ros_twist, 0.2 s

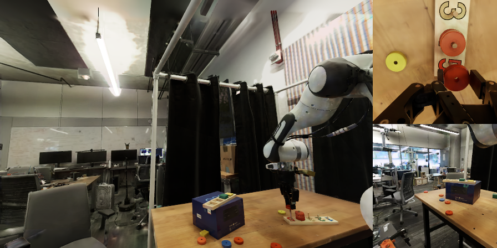R 474 -268 78, 0 0 -100, -87 49 0, 36. Camera -57 508 389, 90 -40 15, -40 -92 -5

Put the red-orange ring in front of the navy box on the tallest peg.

twist: {linear: {x: 0.000, y: -0.001, z: -0.018}, angular: {x: 0.00, y: 0.00, z: 0.00}}
gripper: {position: 0.000}
